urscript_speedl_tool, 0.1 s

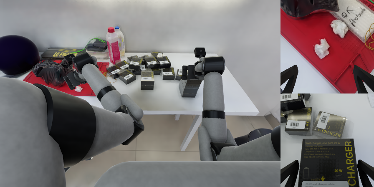R 268 438 564, 1 70 72, 100 -1 -1, 90. L -306 467 541, -43 76 48, 75 1 67, 84. Base. Camera 562, 0 72 70, 100 0 0

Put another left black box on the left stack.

speedl(in_tool([-0.021, 0.004, -0.022, -0.01, -0.14, 0.06]), a=5) # right
rq_move(0) # right
speedl(in_tool([0.000, 0.000, 0.000, 0.00, 0.00, 0.00]), a=5) # left
rq_move(14) # left
set_base([0.000, 0.000, 0.00])
